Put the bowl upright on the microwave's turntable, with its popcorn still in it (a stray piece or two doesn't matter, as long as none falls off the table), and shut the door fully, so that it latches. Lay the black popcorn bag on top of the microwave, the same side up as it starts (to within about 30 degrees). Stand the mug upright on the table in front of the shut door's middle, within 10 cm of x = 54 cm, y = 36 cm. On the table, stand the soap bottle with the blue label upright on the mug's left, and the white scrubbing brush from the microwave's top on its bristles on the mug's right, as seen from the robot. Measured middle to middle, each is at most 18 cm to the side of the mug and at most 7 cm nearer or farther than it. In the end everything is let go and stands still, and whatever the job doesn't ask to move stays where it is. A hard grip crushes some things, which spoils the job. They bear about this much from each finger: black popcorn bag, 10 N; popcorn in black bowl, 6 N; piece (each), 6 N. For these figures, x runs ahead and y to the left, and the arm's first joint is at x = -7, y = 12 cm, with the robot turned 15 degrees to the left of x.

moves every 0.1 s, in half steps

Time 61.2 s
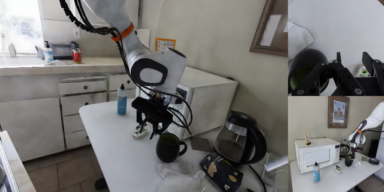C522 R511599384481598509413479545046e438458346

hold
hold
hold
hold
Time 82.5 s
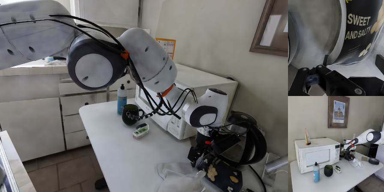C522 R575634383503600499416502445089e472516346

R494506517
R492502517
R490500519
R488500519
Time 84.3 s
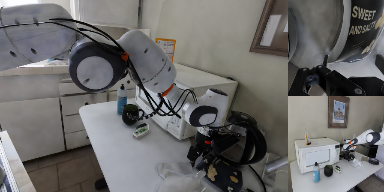C522 R574634385501600500417501445089e472518347

R514506484500494500500
R514506482502494498500
R514506484
R514506486
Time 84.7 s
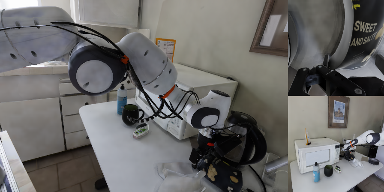C522 R576634382501600500418501443089e472520346

R511504489
R509504493
R506502497
R504502499
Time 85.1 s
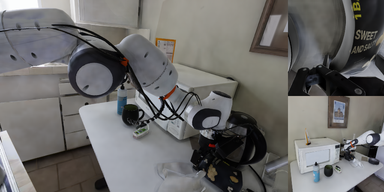C522 R577635381502600500418501442089e472521346

hold
hold
hold
R500500498502500502492
R500500500502500502492
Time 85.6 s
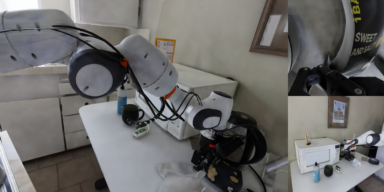C522 R577634381501600500418501442084e472521346

R502502502502500500494
R500506504
R500506504
R500506504
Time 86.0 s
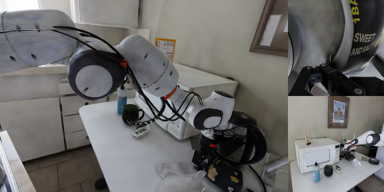C522 R577634381501600501418501442081e472521345

R500506504
R498506502
R498506502
R498506502
R498506502
R498506502
R498498502
R498492502
R498476502
R498458502
R500446498
R501436494
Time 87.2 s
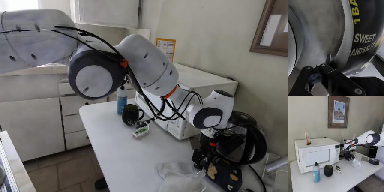C522 R578633382502600502418502442081e472521345

R497440490
R494450487
R490460487
R490468487
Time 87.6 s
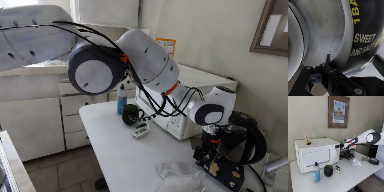C522 R579630383502600502419503442081e472518345

R490470487
R490470487
R491470489
R489478491
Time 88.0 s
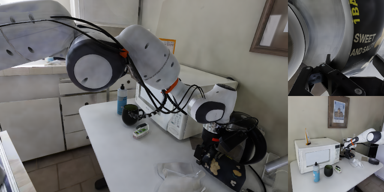C522 R579627382502600502418503442081e472516345

R489488493
R491500495
R495506495
R499508496
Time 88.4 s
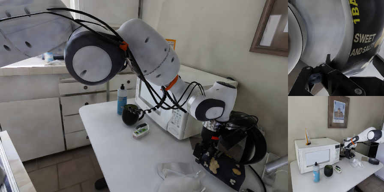C522 R577625381501600501419502442081e472513344

R502506496
R506502499
R508500501
R508500503
